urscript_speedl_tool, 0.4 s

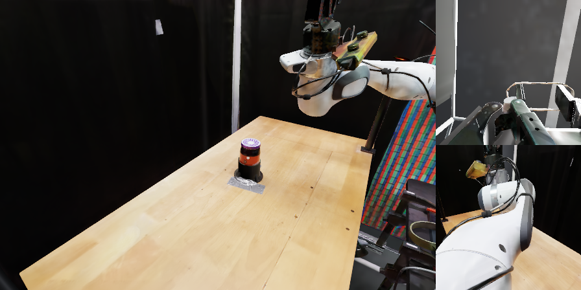R 206 -115 510, -21 -95 -25, 61 -32 73, 41. Camera 473, 0 48 88, 100 0 0

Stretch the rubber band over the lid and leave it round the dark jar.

speedl(in_tool([0.002, 0.000, 0.000, 0.00, 0.00, 0.00]), a=5)
rq_move(136)
